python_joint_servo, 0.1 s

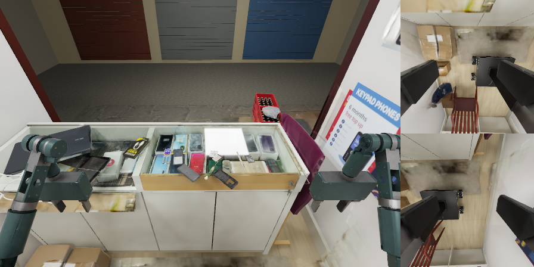R joints -71 72 101 -112 16 134 -5, 469 -430 102, -2 -2 -100, -1 -100 2, 80. L joints -109 -87 102 -114 -8 133 -17, 469 431 99, -2 2 -100, 2 -100 -2, 80. Torso joints 216. Base. Camera 103 -2 694, 80 1 -60, 0 -100 0
right.servo_j([-1.236, 1.264, 1.759, -1.958, 0.277, 2.344, -0.083])
right.gripper.move(0.080)
left.servo_j([-1.901, -1.520, 1.776, -1.995, -0.139, 2.328, -0.288])
left.gripper.move(0.080)
torso.move(0.216)
base.move(0.000, 0.000, 0.000)

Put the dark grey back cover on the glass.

base.move(0.001, 0.001, -0.004)
